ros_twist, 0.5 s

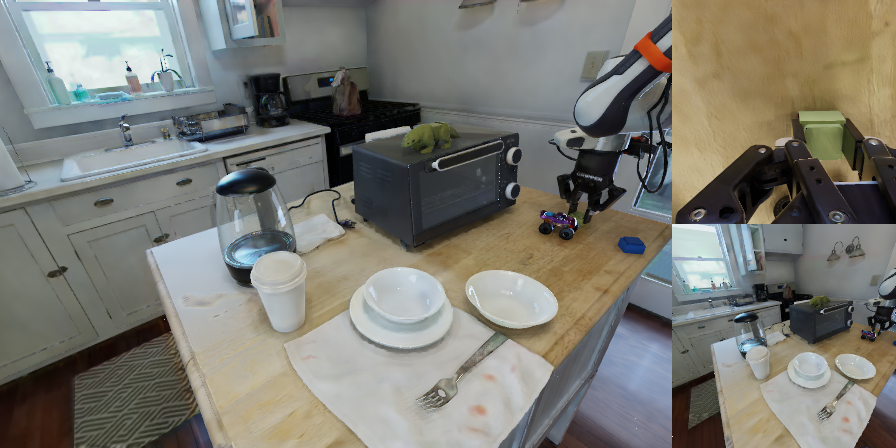R 494 -400 19, 0 0 -100, -98 21 -1, 32. Camera 297 481 413, 71 -53 -47, -62 -78 -7

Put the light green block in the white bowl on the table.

twist: {linear: {x: -0.066, y: 0.027, z: 0.108}, angular: {x: 0.00, y: 0.01, z: -0.38}}
gripper: {position: 0.000}
